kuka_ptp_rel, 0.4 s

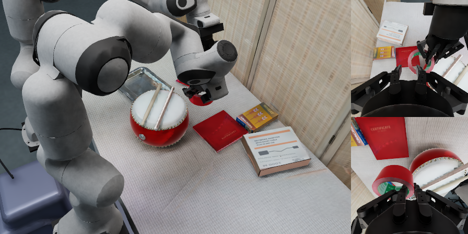R joints 25 0 -8 -136 40 136 32, 477 -32 202, 0 47 -88, -100 -1 0, 16. L joints -28 9 13 -115 -36 125 50, 564 8 265, 1 -46 -89, -100 0 0, 40. Camera -10 -750 1006, 34 59 -73, 87 -49 1

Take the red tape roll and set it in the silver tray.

R: PTP_REL {A1 0.04, A2 0.20, A3 0.04, A4 0.27, A5 0.01, A6 0.12, A7 0.08}
R: GRIP(0.0)
L: PTP_REL {A1 -0.18, A2 0.40, A3 -0.22, A4 -0.51, A5 -0.65, A6 1.16, A7 0.61}
L: GRIP(40.3)
